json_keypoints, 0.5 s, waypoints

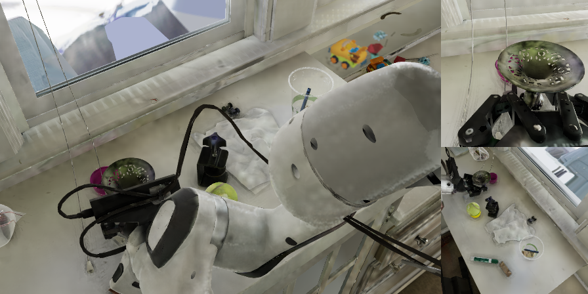R 537 309 28, 91 2 -42, 1 -100 -2, 50. Camera -6 360 744, 62 -26 -74, -39 -92 0
{"arm": {"points": [428.3, 307.0, 77.5, 537.0, 344.6, 28.5, 537.8, 274.2, 26.8]}}

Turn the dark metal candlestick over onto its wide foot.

{"arm": {"points": [431.6, 306.3, 74.9, 539.6, 342.6, 23.3, 540.0, 271.7, 23.0]}}
